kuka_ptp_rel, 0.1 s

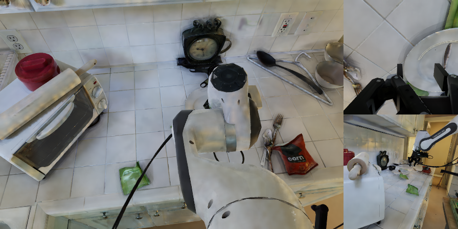R joints -29 -11 7 -134 -13 141 38, 502 -235 120, 21 -27 -94, 78 63 0, 49. Camera 171 33 763, 52 -13 -84, -24 -97 0

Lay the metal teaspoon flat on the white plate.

END
